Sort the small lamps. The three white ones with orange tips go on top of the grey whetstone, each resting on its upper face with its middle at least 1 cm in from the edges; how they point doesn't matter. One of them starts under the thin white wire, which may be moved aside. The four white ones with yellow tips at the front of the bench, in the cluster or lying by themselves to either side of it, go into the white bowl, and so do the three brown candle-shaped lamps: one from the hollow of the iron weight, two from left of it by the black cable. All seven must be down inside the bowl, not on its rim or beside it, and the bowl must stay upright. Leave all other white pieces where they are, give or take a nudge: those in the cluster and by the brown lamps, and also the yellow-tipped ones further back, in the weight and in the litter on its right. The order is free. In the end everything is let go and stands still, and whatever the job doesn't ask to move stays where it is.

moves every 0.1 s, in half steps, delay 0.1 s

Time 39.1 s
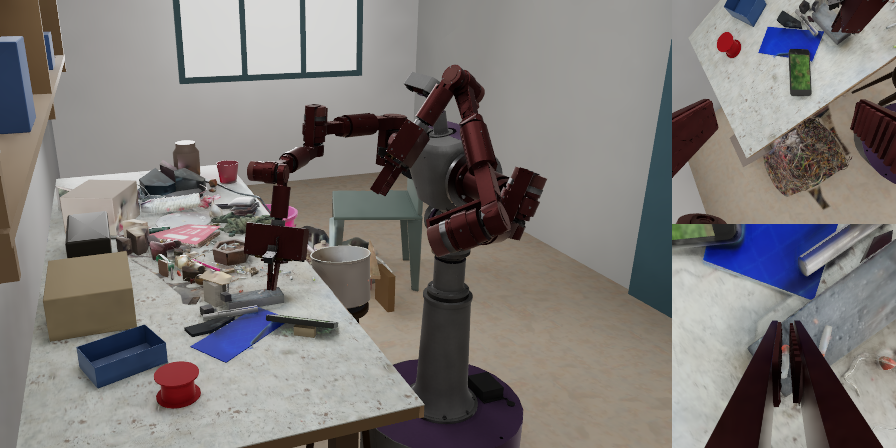C520 R458689635489594468404499529004e483616749 L524612603446583483522533592092e574613553

R500510500
R500506500e495516502
R500502500500500500509e495514502
R500500500500500500509
hold
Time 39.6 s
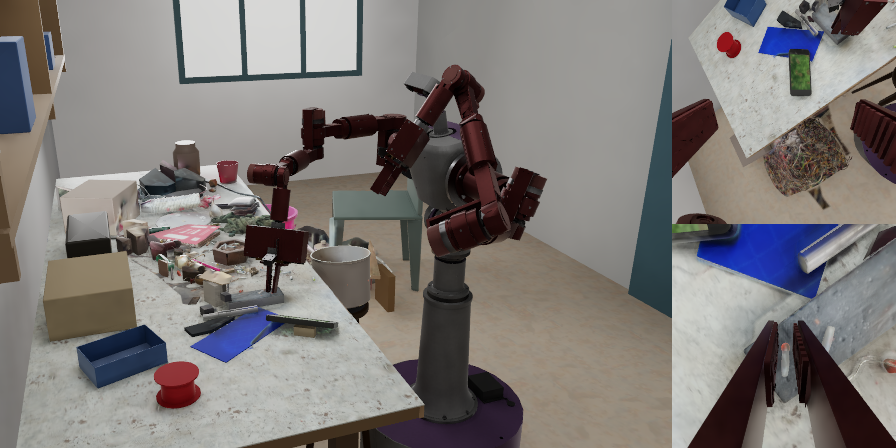C520 R458691635489594468404499529011e482618749 L524612603446583483522533592092e574613553

hold
hold
hold
R500490500
R500480500
R500474500
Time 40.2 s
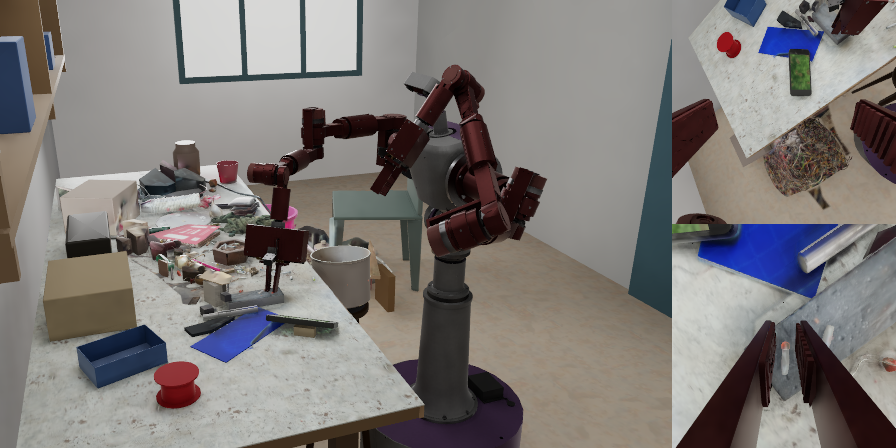C520 R458690636489594468404499529013e482618749 L524612603446583483522533592092e574613553

R500474500
R500484500
R500496500
hold
hold
